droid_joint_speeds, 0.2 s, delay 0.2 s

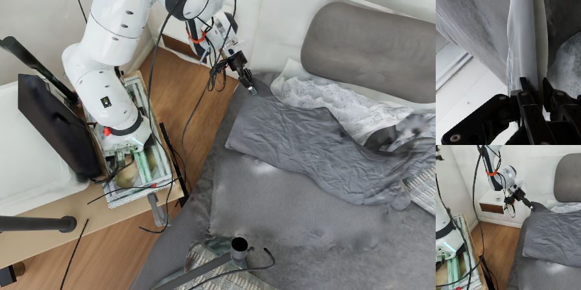R joints 13 39 9 -122 -78 111 113, 513 -7 276, 24 -84 -48, 55 53 -65, 18. Camera 167 -456 1215, 11 28 -95, 93 -37 0

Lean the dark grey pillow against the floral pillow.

[0.16, 0.13, -0.12, 0.16, 0.12, -0.02, -0.12, 1.00]
